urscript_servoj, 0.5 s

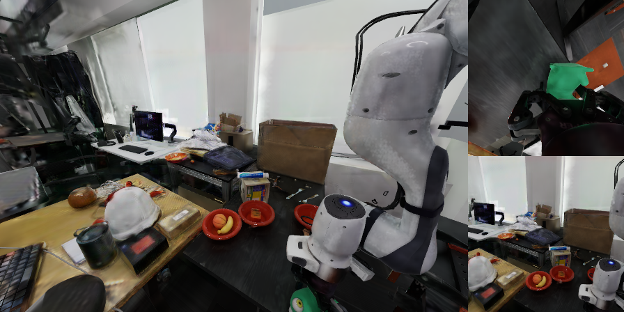R joints 28 57 -9 -128 -58 190 9, 357 203 21, -1 0 -100, -94 34 1, 80. Camera 324 527 565, 70 -62 -36, -66 -75 1
servoj([0.4855, 0.9874, -0.1526, -2.2339, -1.0056, 3.3103, 0.1542])
rq_move(24)

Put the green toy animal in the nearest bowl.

servoj([0.5184, 0.9917, -0.1745, -2.2352, -0.9848, 3.3277, 0.1627])
rq_move(205)
